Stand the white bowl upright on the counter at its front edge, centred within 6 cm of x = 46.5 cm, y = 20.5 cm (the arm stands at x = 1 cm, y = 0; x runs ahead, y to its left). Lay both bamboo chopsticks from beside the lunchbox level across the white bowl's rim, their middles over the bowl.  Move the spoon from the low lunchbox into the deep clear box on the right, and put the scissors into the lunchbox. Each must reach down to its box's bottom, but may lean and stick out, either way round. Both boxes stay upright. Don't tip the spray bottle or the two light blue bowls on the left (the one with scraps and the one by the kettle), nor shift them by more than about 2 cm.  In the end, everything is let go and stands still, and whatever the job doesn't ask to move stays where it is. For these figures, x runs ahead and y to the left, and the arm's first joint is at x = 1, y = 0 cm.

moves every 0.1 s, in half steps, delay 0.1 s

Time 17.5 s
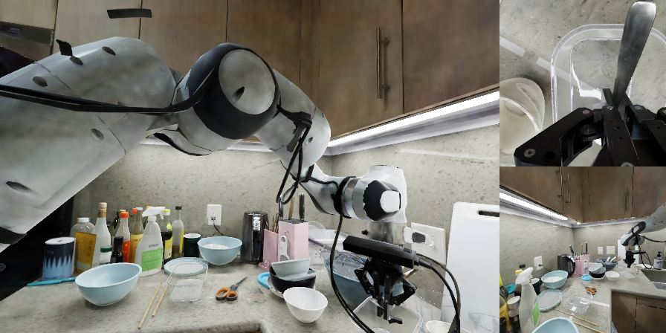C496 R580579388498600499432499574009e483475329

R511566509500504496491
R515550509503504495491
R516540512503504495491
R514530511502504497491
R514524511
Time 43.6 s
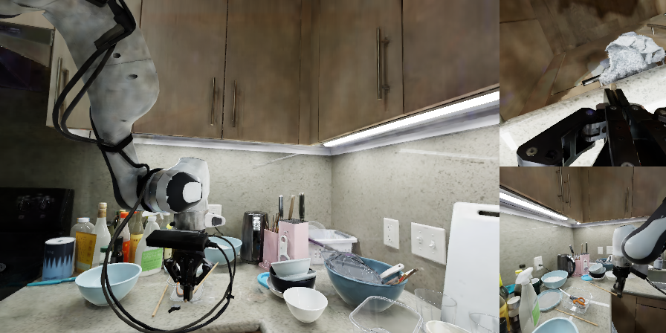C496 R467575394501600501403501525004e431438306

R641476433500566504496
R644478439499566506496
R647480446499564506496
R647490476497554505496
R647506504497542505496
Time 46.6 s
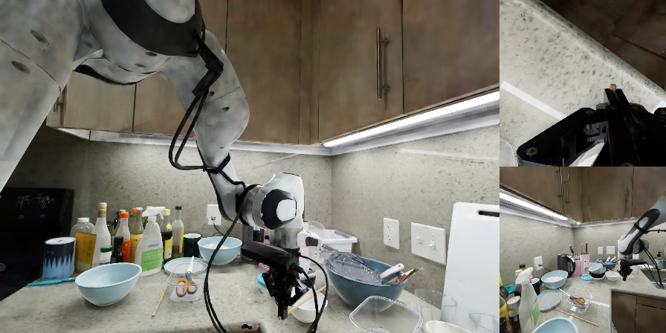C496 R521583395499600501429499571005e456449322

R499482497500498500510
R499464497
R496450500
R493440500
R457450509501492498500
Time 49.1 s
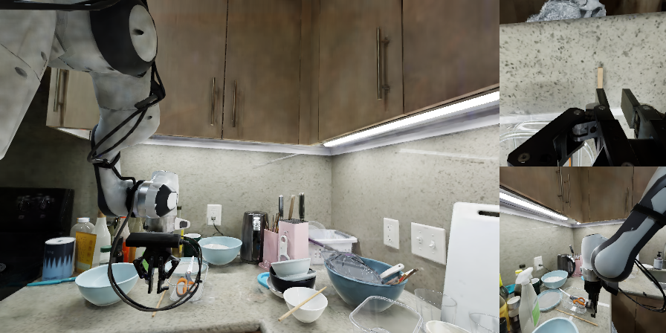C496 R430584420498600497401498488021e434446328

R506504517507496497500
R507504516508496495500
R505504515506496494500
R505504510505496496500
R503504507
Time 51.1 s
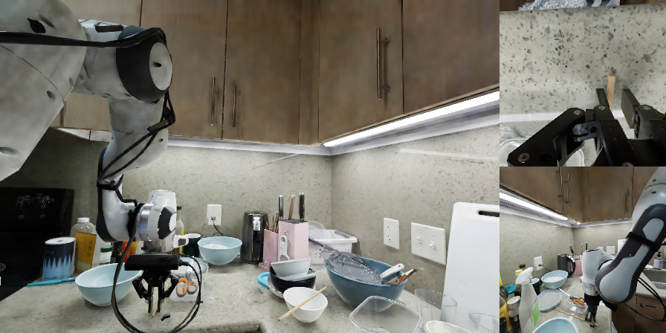C496 R430598422500600500401500486021e437453337

R502506504
R501504503
R501504503
hold
hold
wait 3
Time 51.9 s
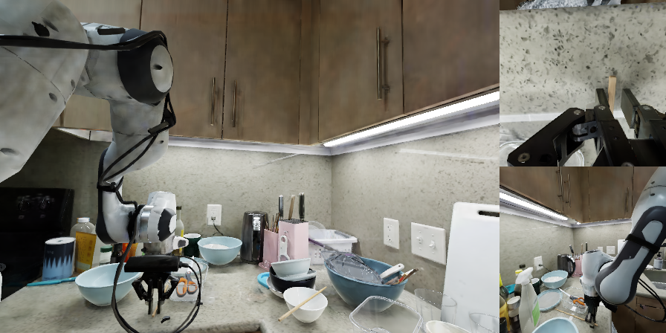C496 R430599422500600500401500486021e437453338

hold
hold
hold
hold
R500500500500500500479
R500500500500500500479
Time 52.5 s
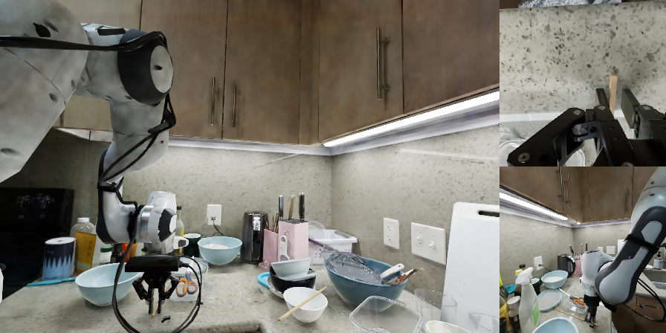C496 R430599422500600500401500486018e437453338

R501502498499500502482
R499502497499500502492
R499500497499500502495
R499500497499500502495
R497500498499500502495
R498500496
R499500497
R499500497
R499500497
R499500497
R499500497
R499500497
R499500497
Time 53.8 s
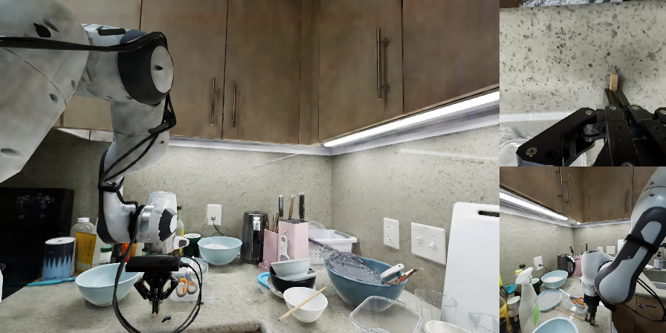C496 R431599422500600500401500486005e437453338

R499500497
R498500496
R499500497
R498500499
R498484499498496499495
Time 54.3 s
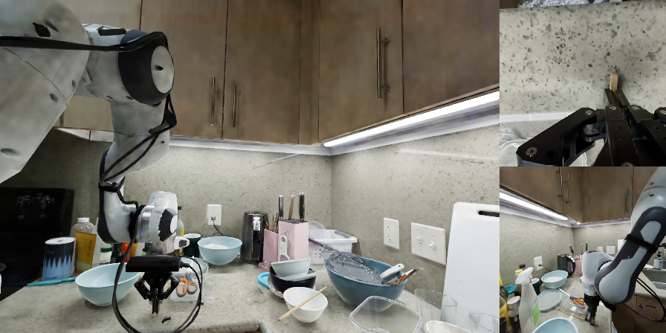C496 R431599422499600500401499486005e437453338

R498468499498494499495
R498436499498488499495
R502404501501484498495
R508376502502486497495
R510362499503490495495
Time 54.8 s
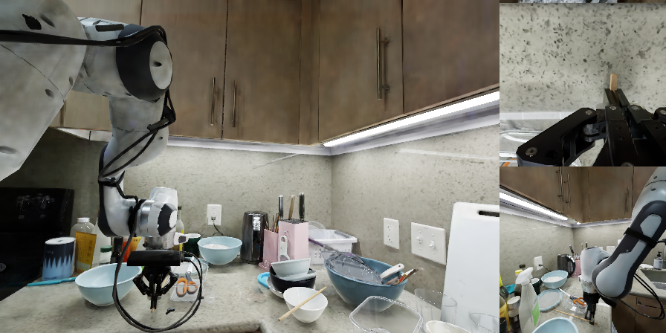C496 R429592423498600499402498480005e436451334

R519372484503496495495
R527386467
R550414428502518497495
R573434390500538496495
R592456362501554494495
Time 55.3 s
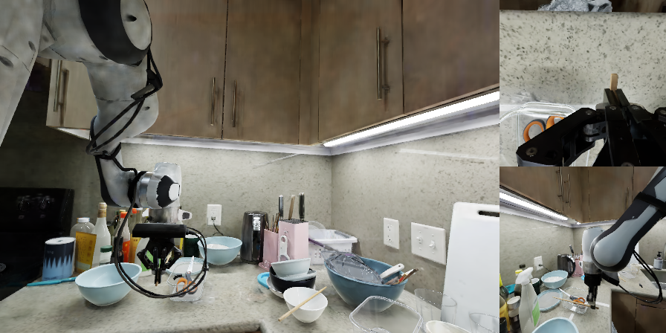C496 R434576418497600499401497484005e432443320

R602466345501564494495
R610472344502572492495
R614476349505576491495
R623482364506578490495
R630486377508578491495
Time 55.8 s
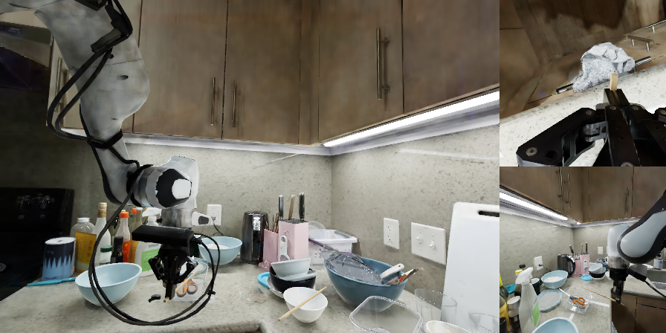C496 R454574391497600495403498524005e428438305

R641492398508578491495
R646498415508578491495
R655502448508572491495
R662506476507566492495
R661510524505546491495
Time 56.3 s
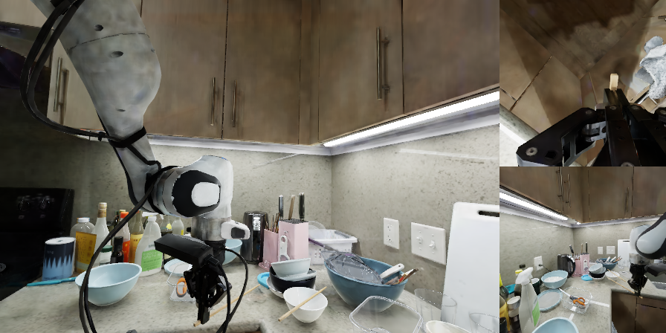C496 R480576375497600499423498564005e431438301

R664514565502528492495
R655516602501516491495
R649520622500510493495
R630520613499506495495
R615518599496506495495
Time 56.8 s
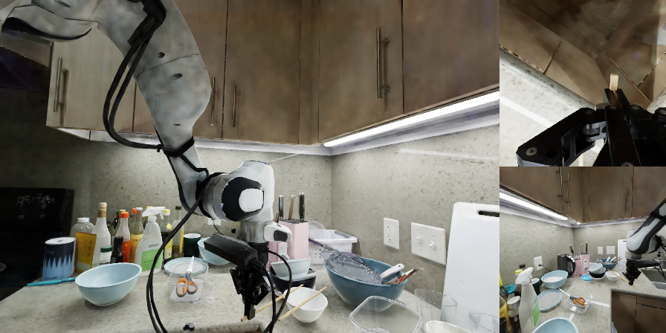C496 R504578388498600502430497571005e444442312

R596510576496504495495
R582504561496504495495
R567500545494504494495
R555498533494504494495
R543502521494504494495
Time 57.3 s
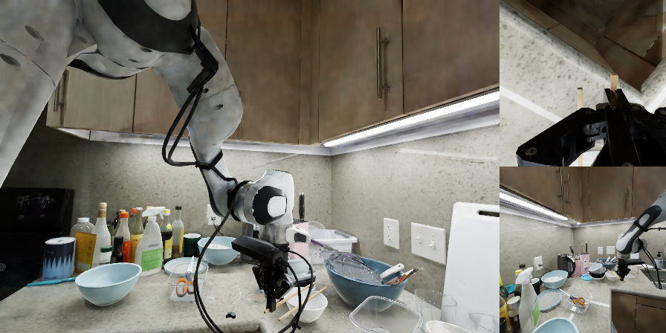C496 R516581400497600502430497571005e455449322

R535504512494504494495
R529504506495504492495
R525502501495504492495
R523496500495504492495
R522492499497504493495
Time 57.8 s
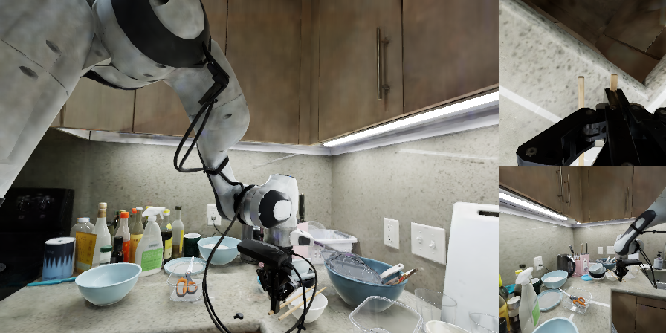C496 R518583402497600501430497571005e457451325

R520492498497504493495
R520490498497504493495
R520490498497504493495
R517492499497504493495
R510494499498504496495
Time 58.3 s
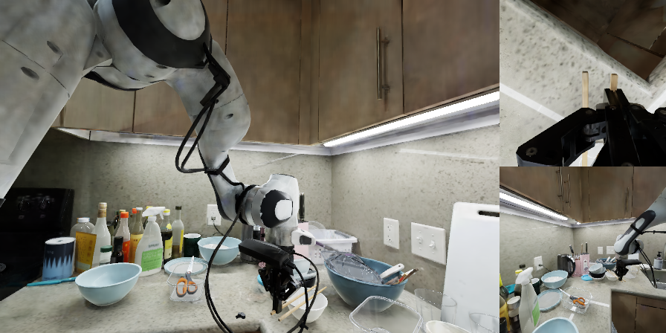C496 R520583401499600501430499572005e458451325

R503496499
hold
hold
hold
hold
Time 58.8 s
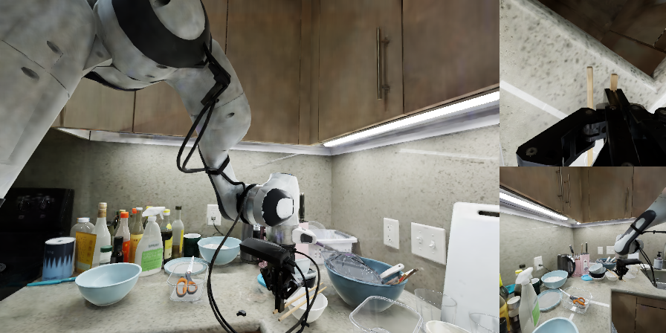C496 R520582401499600500431500573005e458451325

hold
hold
hold
R500500500500500500514
R500498500500500500511
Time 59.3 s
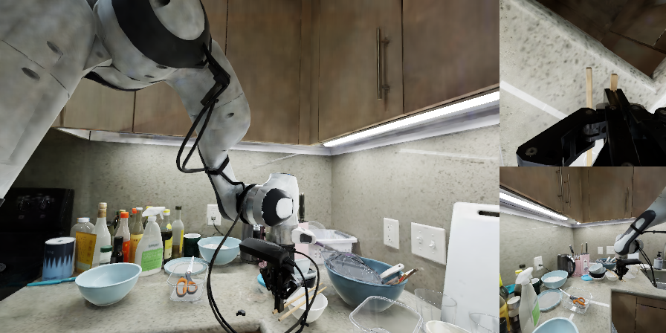C496 R520582401499600500431500573005e457451325

R500484500500500500510
R500470500
R499456502
R498444503
R501450526496492491506
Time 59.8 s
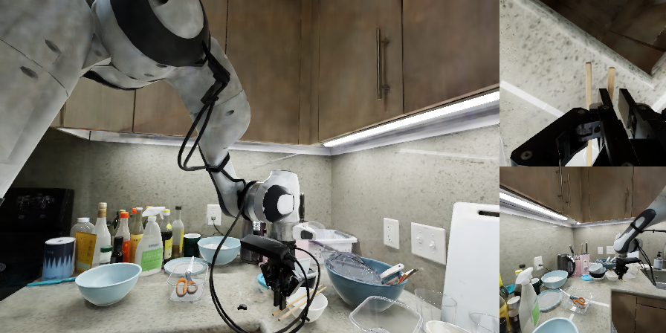C496 R521579402499600499431500573015e457451325

R502460550490484485506
R503478569481472473507
R506494580477464465500
R509508571479468469500
R511518556484474476500
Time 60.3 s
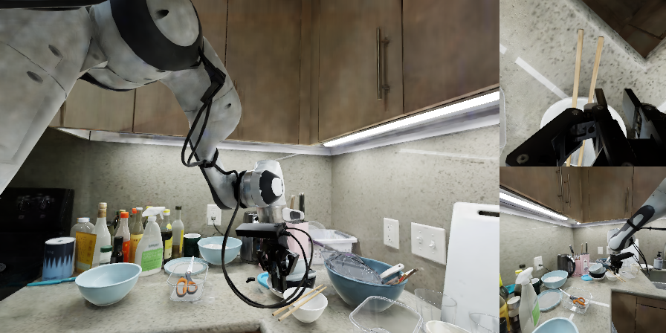C496 R521572413517598491422519559024e454452329

R519520558480470474505
R525518567476464467505
R522518576477466468505
R515522579480472474500
R513524564488482486500
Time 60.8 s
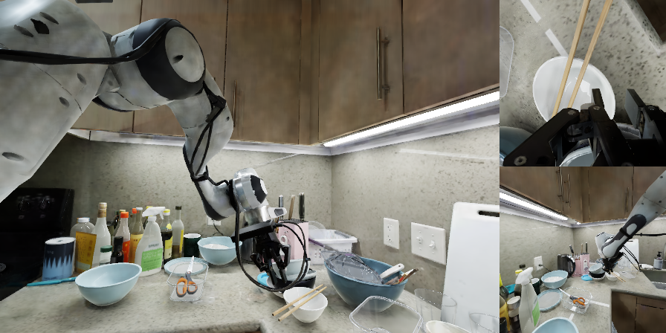C496 R523574424538591483418542539030e453458338

R515522544492490493500
R515518525
R512512514
R507510509
R501508505
